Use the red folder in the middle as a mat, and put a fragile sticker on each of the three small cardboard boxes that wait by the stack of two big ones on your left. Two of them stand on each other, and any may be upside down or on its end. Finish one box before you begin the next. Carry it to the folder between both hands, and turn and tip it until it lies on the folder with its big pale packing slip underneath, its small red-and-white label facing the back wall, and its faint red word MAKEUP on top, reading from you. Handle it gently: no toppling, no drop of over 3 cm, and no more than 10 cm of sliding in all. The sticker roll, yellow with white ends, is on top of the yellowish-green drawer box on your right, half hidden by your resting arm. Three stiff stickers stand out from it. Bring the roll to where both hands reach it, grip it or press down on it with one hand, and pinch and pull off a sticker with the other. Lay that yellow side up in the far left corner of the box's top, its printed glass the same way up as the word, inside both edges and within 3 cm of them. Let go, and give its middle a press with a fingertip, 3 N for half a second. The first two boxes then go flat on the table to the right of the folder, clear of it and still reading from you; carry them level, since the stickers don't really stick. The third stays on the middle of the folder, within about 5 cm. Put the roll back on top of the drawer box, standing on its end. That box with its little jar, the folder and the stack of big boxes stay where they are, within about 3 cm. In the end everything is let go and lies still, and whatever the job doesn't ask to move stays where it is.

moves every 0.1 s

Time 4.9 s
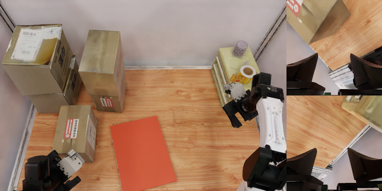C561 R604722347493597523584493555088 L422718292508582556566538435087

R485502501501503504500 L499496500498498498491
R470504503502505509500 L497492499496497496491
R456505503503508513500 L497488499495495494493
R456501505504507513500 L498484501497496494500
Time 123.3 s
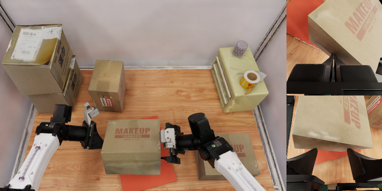C561 R516714315413549509499480598085 L465717317585551512549429449000

R475474504544492512500 L521494487501507487500
R476473503543492512500 L522493488502508487500
R476473503540492512500 L521492489502508488500
R476473502537491512500 L521492489502508488500
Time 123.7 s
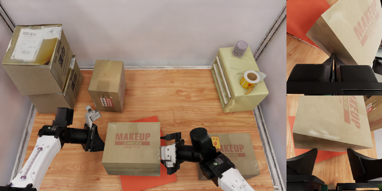C561 R517718313413545521499456590085 L465720316585551511549429449000

R475473502530491512500 L521493489501507488500
R475473502524490511500 L520494489500507488500
R475473501519490511500 L520493489499507488500
R475472501517489511500 L520491490499507488500
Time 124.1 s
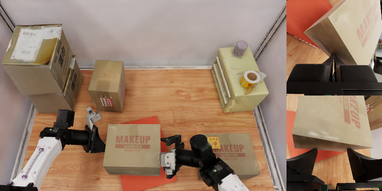C561 R517721312414544526499448586085 L465723316585551512549430448000

R475472500516489511500 L520492489498507488500
R475473498515488511500 L520493488497507488500
R475475497515488511500 L520494488496507488500
R475473498515488511500 L520492489496507488500
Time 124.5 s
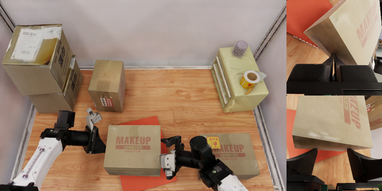C561 R517723312414543526499448585085 L466724316585551511549430448000

R475471499514488511500 L519490490496507488500
R474469499514488510500 L519489490497507488500
R474468499514488510500 L519488490497507488500
R474468499514489510500 L519488490497507488500
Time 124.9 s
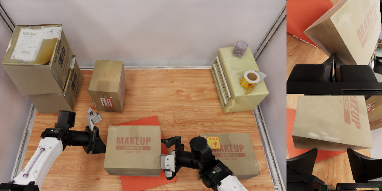C561 R517723312414544526499447585085 L466725315585551511549430448000

R474468499514488511500 L519487490498507488500
R475468499513488511500 L519487490498507488500
R474468499513488511500 L519487490498507488500
R474468499513488511500 L519487490498507488500
R472474499516487516500 L519502493499507488500
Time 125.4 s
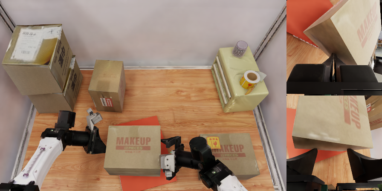C561 R517723312414544527499447584085 L466725315585551511549430448000

R469481500519485521500 L520516496501507488500
R470494499517485521500 L520521495499507488500
R471498498515484520500 L520518494499507488500
R471484497515484520500 L520505494500507488500
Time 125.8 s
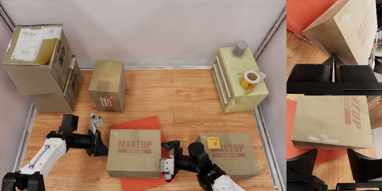C561 R517736312413542527501447585085 L466735315585551509549428450000

R473482496513485517500 L519503493501506488500
R475485493510485514500 L517505492500506489500
R485490493506489509500 L509505493499505493500
R495496493501494504500 L502504494499503498500
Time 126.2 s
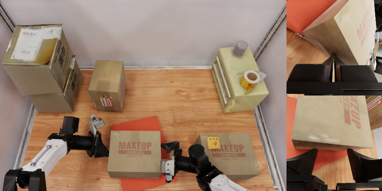C561 R517740313412538527502445584085 L466738315585551510549429450000

R504500494499497500500 L493502495500503499500
R512503494498499498500 L484502496501503501500
R518503495495501498500 L479501498501502500500
R523503497494504497500 L477499501
